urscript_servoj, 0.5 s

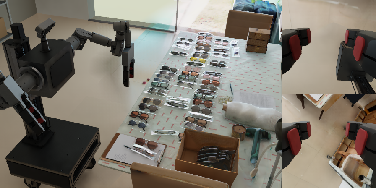R joints 127 48 92 96 -42 91 -31, 330 -502 305, 55 0 -84, 49 -81 32, 106. L joints -149 -62 126 -111 -73 133 -66, 460 435 44, 0 0 -100, 2 -100 0, 106. Torso joints 395. Base. Head 0 32. Camera 1178 -1495 1324, -25 79 -56, 95 31 0
servoj([2.2166, 0.8310, 1.6098, 1.6733, -0.7297, 1.5906, -0.5399]) # right
rq_move(0) # right
servoj([-2.6077, -1.0745, 2.1945, -1.9379, -1.2682, 2.3254, -1.1586]) # left
rq_move(0) # left
set_torso([0.395])
set_base([0.000, 0.000, 0.0000])
set_head([0.0000, 0.5559])

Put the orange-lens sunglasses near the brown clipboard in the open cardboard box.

set_base([0.022, 0.011, 0.0470])
